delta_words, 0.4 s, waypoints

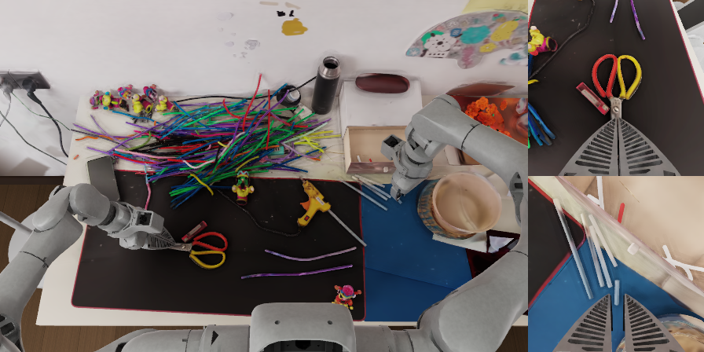R 370 1221 464, 7 100 -5, 79 -3 61, 17. L -272 1214 323, 42 90 -4, -10 0 -99, 0. Camera 1256, -1 92 39, 100 1 0

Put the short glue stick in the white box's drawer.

R right 1 down 12 near 1 cw 1 L right 0
